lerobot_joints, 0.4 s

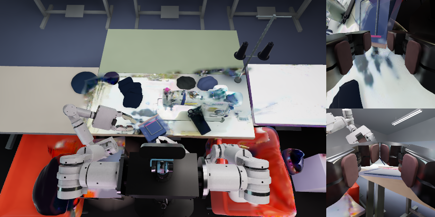R joints -67 95 88 37 -56 -118 -17, 319 51 57, 56 74 38, 80 -60 0, 17. L joints -111 -94 67 -114 -59 133 114, 415 230 69, 4 -81 -58, -65 42 -63, 44. Camera -129 -10 1393, 46 2 -89, 2 -100 -1
{"right_j1.pos": -67.0, "right_j2.pos": 95.0, "right_j3.pos": 88.2, "right_j4.pos": 37.2, "right_j5.pos": -55.6, "right_j6.pos": -117.8, "right_j7.pos": -17.0, "right_grip.pos": 17, "left_j1.pos": -111.2, "left_j2.pos": -94.4, "left_j3.pos": 66.6, "left_j4.pos": -114.0, "left_j5.pos": -59.1, "left_j6.pos": 133.0, "left_j7.pos": 113.5, "left_grip.pos": 43}

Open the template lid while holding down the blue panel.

{"right_j1.pos": -67.0, "right_j2.pos": 95.0, "right_j3.pos": 88.2, "right_j4.pos": 37.2, "right_j5.pos": -55.6, "right_j6.pos": -117.8, "right_j7.pos": -17.0, "right_grip.pos": 17, "left_j1.pos": -105.3, "left_j2.pos": -95.4, "left_j3.pos": 54.9, "left_j4.pos": -113.0, "left_j5.pos": -67.2, "left_j6.pos": 132.5, "left_j7.pos": 120.1, "left_grip.pos": 48}
